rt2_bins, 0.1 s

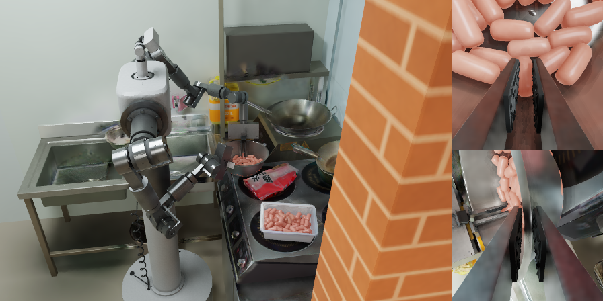R 375 94 105, 51 61 -61, -39 -47 -79, 8. L 467 275 32, -4 -35 -94, -99 14 -1, 10. Camera 116 -1552 1328, 11 82 -56, 99 -14 0

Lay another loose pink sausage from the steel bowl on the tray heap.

0 128 128 128 128 128 128 245 127 130 135 130 130 130 235
